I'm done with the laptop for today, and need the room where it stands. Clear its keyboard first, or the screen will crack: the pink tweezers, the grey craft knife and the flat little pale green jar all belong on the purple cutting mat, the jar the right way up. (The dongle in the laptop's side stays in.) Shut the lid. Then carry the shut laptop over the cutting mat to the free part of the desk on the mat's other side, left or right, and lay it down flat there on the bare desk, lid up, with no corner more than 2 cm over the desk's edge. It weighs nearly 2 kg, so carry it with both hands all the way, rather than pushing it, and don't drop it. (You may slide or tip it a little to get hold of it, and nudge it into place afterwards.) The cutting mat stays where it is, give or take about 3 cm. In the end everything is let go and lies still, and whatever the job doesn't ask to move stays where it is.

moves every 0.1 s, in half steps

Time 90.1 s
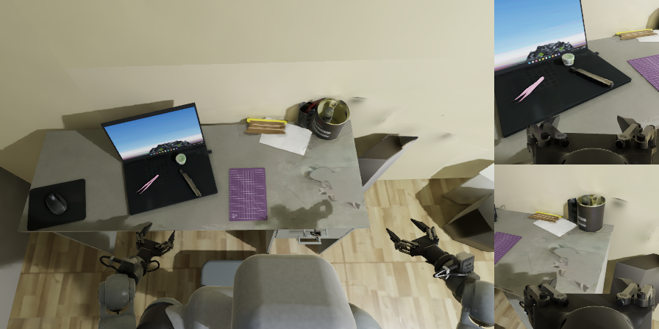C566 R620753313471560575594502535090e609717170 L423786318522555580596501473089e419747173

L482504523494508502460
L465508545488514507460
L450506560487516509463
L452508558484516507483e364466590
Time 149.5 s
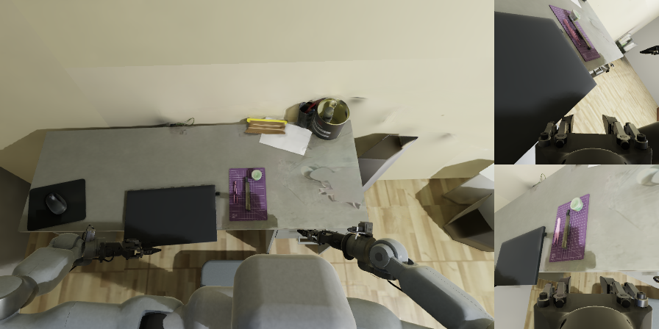C566 R547776311438570537577562513047e639676219 L420793300589543512543427447046e365685245

R476518498491506509500 L497502490500494494500
R474518498491508509500 L499500490497492492500
R476522498491508509500 L499502490497492492500
R473522494491506509500 L499502490497494492500
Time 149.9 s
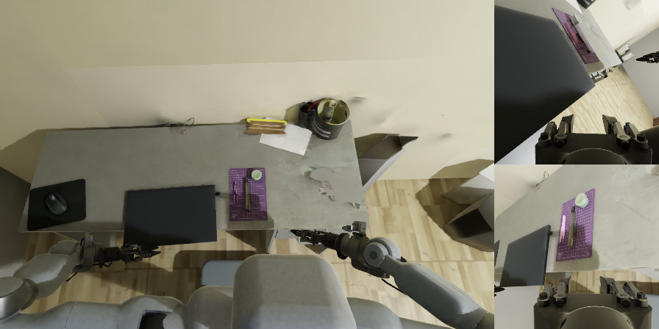C566 R540778311434567535574567510047e641681224 L420794298591539517542423451046e365686245

R474522496491508509500 L499500492497492492500
R476522496488508507500 L500502494498492494500
R475524494488508507500 L501502490498494494500
R478522496491506509500 L502500494500494494500
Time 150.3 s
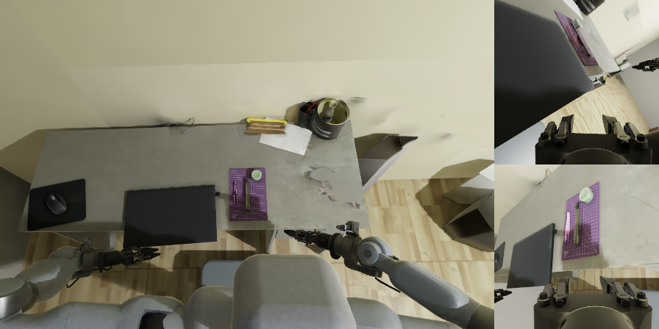C566 R535780311432565534571570507047e643686228 L420794297591536520541421454046e365687245

R477522494491508509500 L500502494500492494500
R478524496491508509500 L500502494497492492500
R475524492491508509500 L502504494497492492500
R475524494491510511500 L502504496498492494500
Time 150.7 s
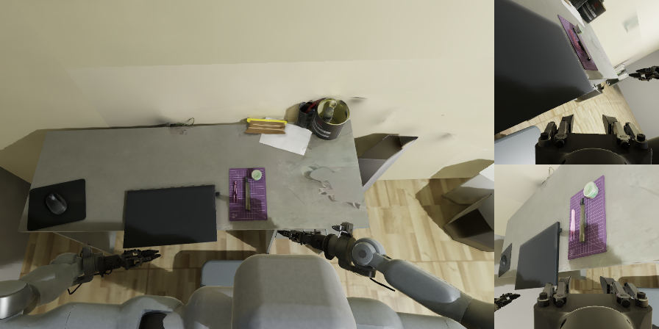C566 R530781311429562533567574505047e644690233 L420795295591532525540418458046e364689244

R475524490491508511500 L500502494498492494500
R477526490491508509500 L500500494497492492500
R477526492491508509500 L502502494497492492500
R479524491491508509500 L502502496498494494500
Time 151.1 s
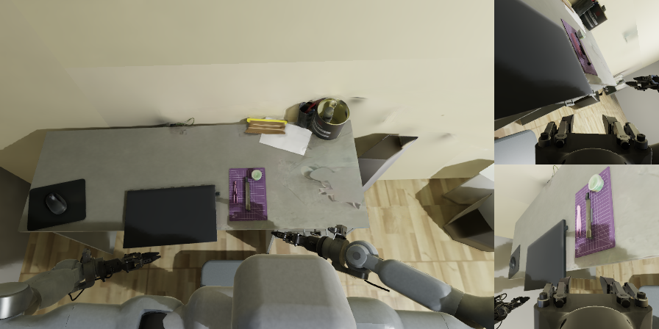C566 R523783310425557534561579502047e645695237 L420796294591528530538415462046e364691244

R481524493491508509500 L502502498498494494500
R479526491491510511500 L502504500498492494500
R479528491493510511500 L502506498497490492500
R479530487493510511500 L502504498497490492500
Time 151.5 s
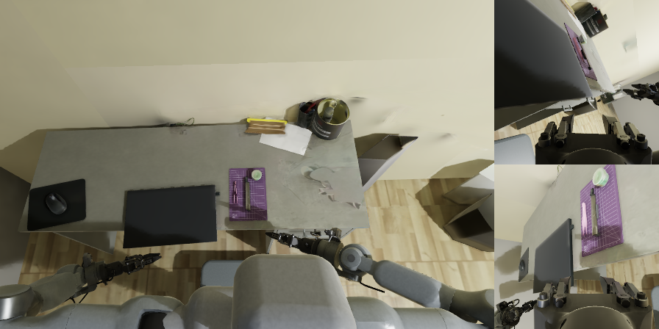C566 R517785310421551535555584500047e645700241 L420797294591524535536413467046e364694243

R479528489491510511500 L502504498497490492500
R477530488491510511500 L502504500498490494500
R485526491493510509500 L502504500498492494500
R485528487493508509500 L502504500498492494500
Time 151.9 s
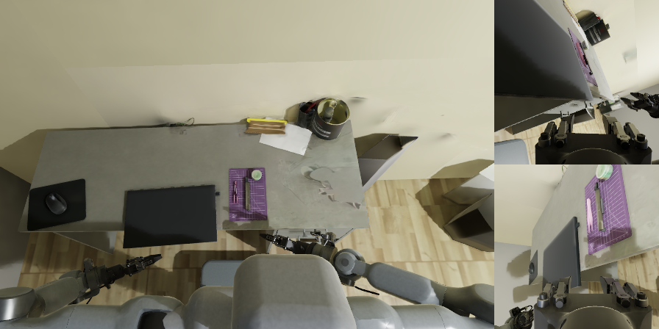C566 R512786309419545537548588499047e645706244 L421798294589521540534411471046e364696242

R483528491493510511500 L500504502495490492500
R479532489493512513500 L500506500495488490500
R479532487493512513500 L500506500495488490500
R481532485493512513500 L502506500495488492500
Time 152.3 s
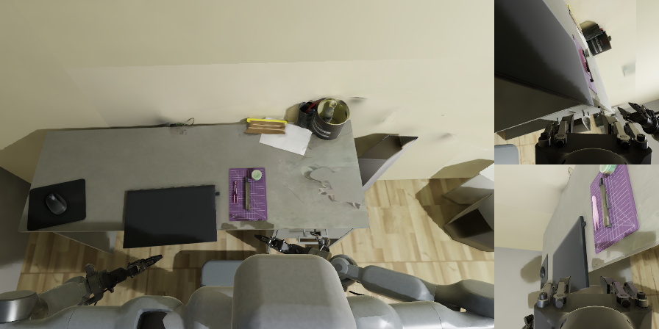C566 R507788308416536541539592498047e644712248 L421799294587517547531408477046e364699241

R489530489493510509500 L500504502498492494500
R487532487492508507500 L500504500498494494500
R485532491495510508500 L496504502497492492500
R481532489493510511500 L494504504497490492500
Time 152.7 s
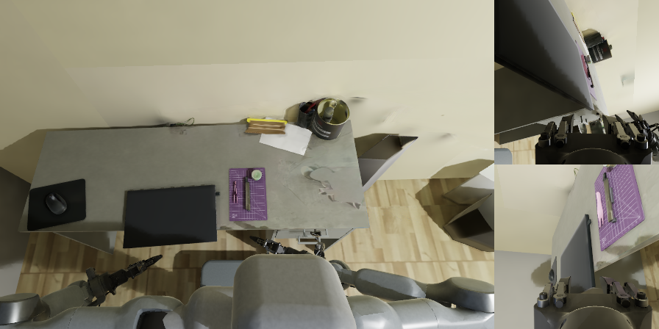C566 R502790307415529543532595499047e642719250 L421800294585514551528406480046e364702239

R481534489493510509500 L496506502497490492500
R479534489493510509500 L496504502496490494500
R479534487493510511500 L496504502496490494500
R487532491492510507500 L498502502498492494500
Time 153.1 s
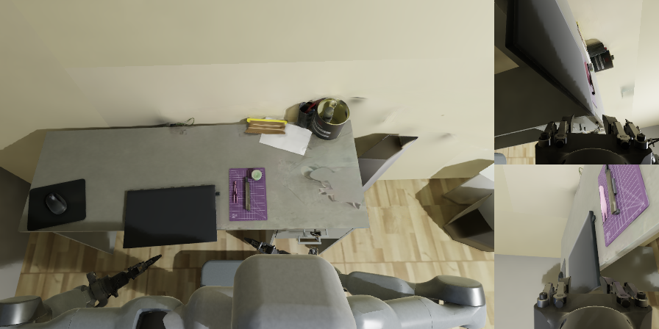C566 R497792306414522546524597499047e640728253 L420802294581512557525404484046e364704238

R487534491492508505500 L496504502498494494500
R485532491492508505500 L492504503498494494500
R481536491492508505500 L490504505498492494500
R481534491494508506500 L492504505498492494500
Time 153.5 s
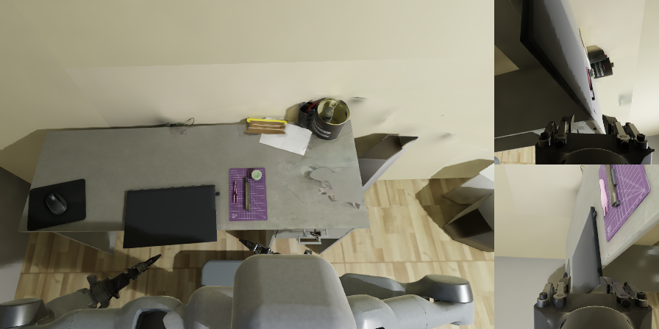C566 R493793305414518547520598499047e637734254 L419803295579510560522403487046e364707237

R481536491494508506500 L492504503498492494500
R481538491492508505500 L492502505497492492500
R479536491492508507500 L492504503497492492500
R481534491492508507500 L492504505500492494500
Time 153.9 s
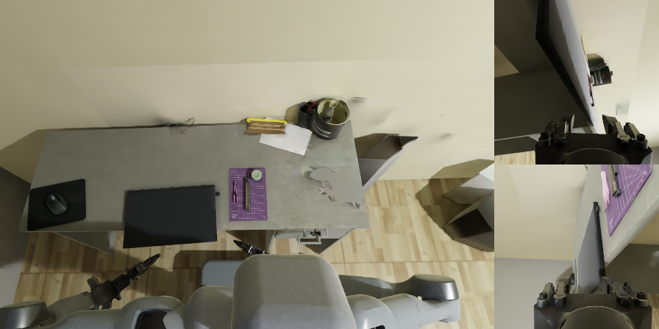C566 R486796305413511549513599500047e633742255 L417804296576508564518402491046e364710236

R483538491492508503500 L488504505498492494500
R481536493492506503500e478534506 L486502505498492494500
R481534493492506503500e476534506 L486504505498492494500
R482536497494508502500 L488504505498492494500
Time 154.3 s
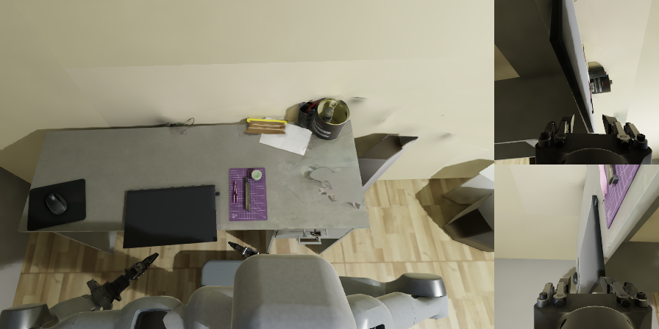C566 R481798304413507549509600501047e628749257 L415805296573506568514401493046e365712234

R480534495494508502500 L488504505498492494500
R479538491492506503500 L486504505498492494500
R479536493492506503500 L486504503500492494500
R483536493492506503500 L486504503500492494500
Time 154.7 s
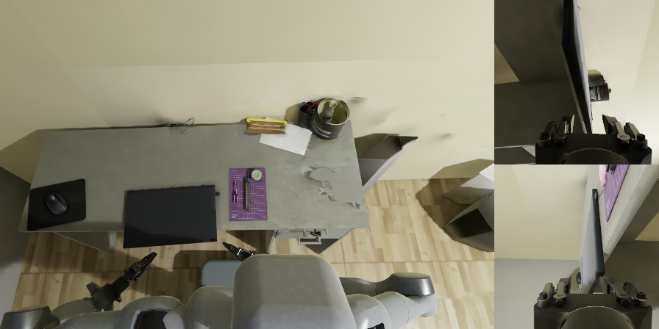C566 R476800304413504549506600502047e624754258 L413806297570504572511401495046e365714233

R494530494492506501500 L492502503
R496532494492506499500 L490500505500496496500
R492534497492506499500 L488500507500496496500
R490534495492506501500 L486502507500494496500
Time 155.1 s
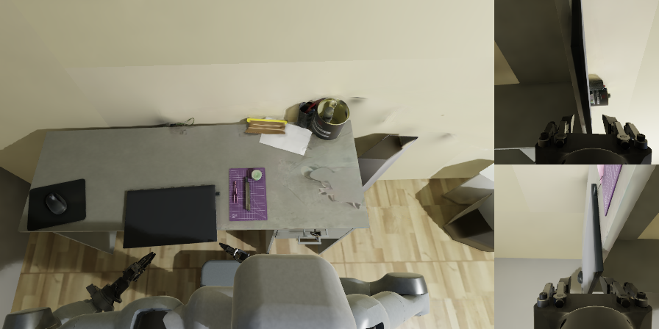C566 R472801304413501549503600502047e621758259 L411807297567503574508400497046e365716232

R492532495492506501500 L487500509500494496500e503508482
R494532494492506499500 L488500507e505508480
R494530496492506499500 L488500505500496498500
R496530496492506499500 L488500507500496496500
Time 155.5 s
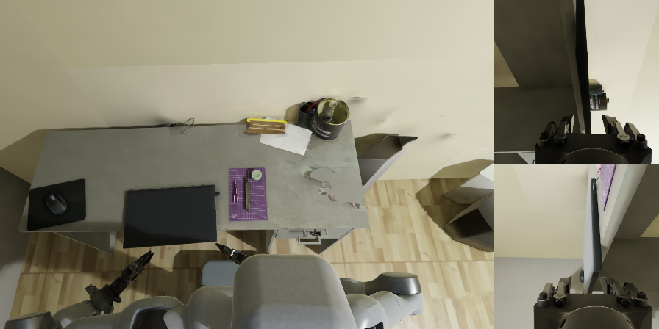C566 R469803304413500549501600502047e618761259 L409807298565502576505400498046e366718229

R498530496492506499500 L490500507
R498530496492506499500 L490498507500496498500
R500530496492506497500 L492496507
R500530496492506497500 L494498504500498498500
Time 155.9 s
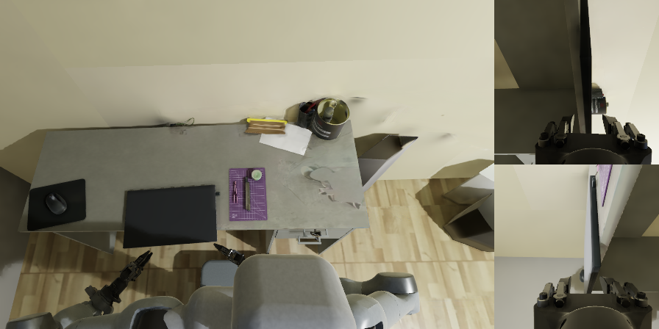C566 R467804304413499549500600503047e616762259 L408808298564502577504400499046e366719228

R500530496492506499500 L494498506502498498500e505508484
R500530496492506499500 L492498507502496498500e505508480
R500530494492506497500 L490500505
R500528496492506497500 L492500505500496498500
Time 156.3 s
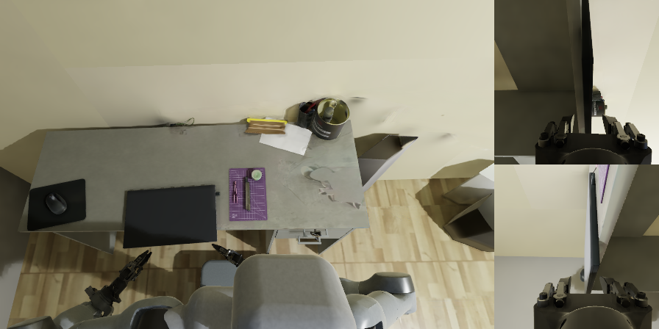C566 R465804304413498549500600503047e614764259 L406808299562501578502400499046e367720226

R500530496492506499500 L492500505
R500532496492506499500 L492500505500498498500
R500532496492506497500 L492498507500498498500
R502528496492506497500 L494496506e505506482
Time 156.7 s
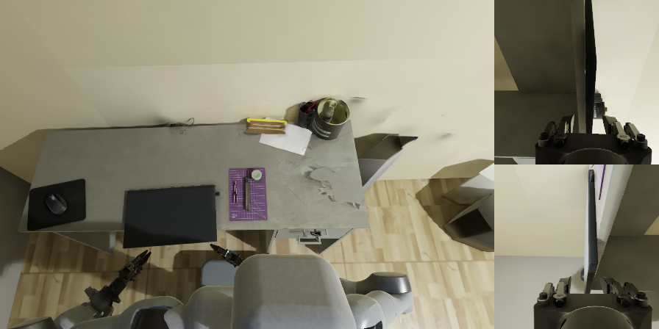C566 R464805303413497548499600503047e613765260 L406808299561501579501400500046e367720225

R506526496492506497500 L494496506e505506484
R508526495492506497500 L494498504
R508526495492506497500 L496498504
R508526495492506497500 L498496504
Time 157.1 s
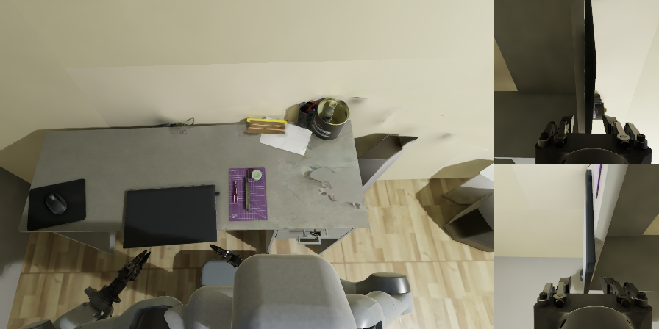C566 R464806303413498549499600502047e612766259 L405808299561500579500400500046e368721224

R506520498494504498500 L498496504
R504512500
R502506502
hold
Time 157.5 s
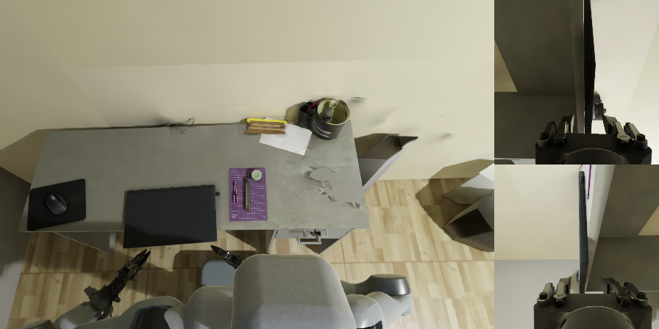C566 R464808303414500550500600500047e612766258 L405808300561500579501400500046e368721224

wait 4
R493498509 L493500509
R485498517500502500500 L487500517500504500500
R481498521 L483502519
R481498521500504500500 L483502519500504500500
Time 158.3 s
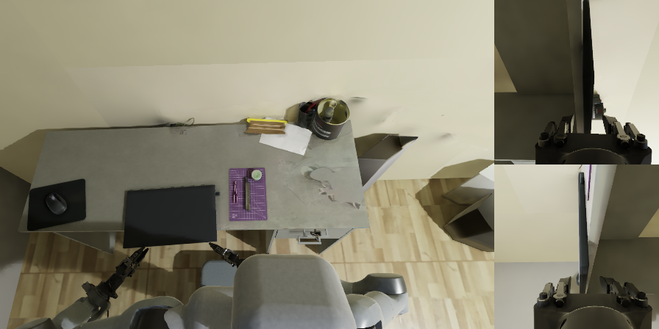C566 R462808306414500552500600500047e610768259 L403808303563500578501400500046e368722224

R483498521 L487502517e507520487
R483496517 L485500517500504500500e509520485
R485498517500502500500 L485502513
R485498515 L485502513500504500500
